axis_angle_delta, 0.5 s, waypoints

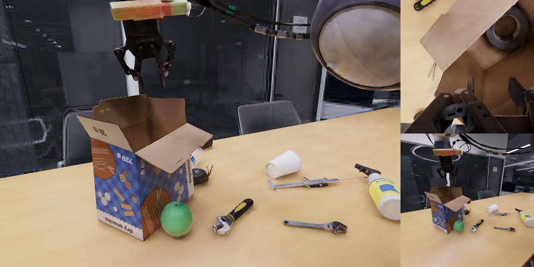R 646 313 358, 13 -14 -98, 7 99 -13, 49. Camera 62 437 408, 88 -37 -29, -40 -92 -2

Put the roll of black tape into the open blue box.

position: 0.2 -0.2 -0.1; rotation: -0.93 -0.28 0.24 1.8; gripper: 4.8
